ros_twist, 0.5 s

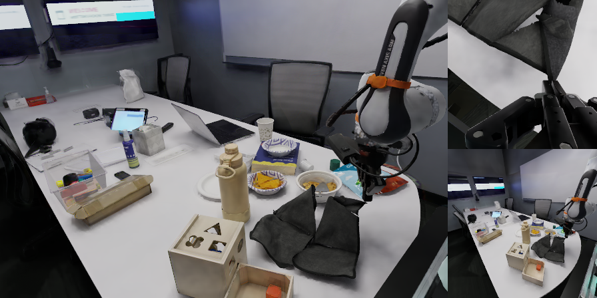R 275 -162 124, -3 0 -100, 72 -69 -2, 6. Camera 15 527 604, 72 -56 -42, -65 -75 -10

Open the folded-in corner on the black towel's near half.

twist: {linear: {x: -0.009, y: -0.016, z: -0.009}, angular: {x: 0.00, y: 0.00, z: -0.01}}
gripper: {position: 0.000}
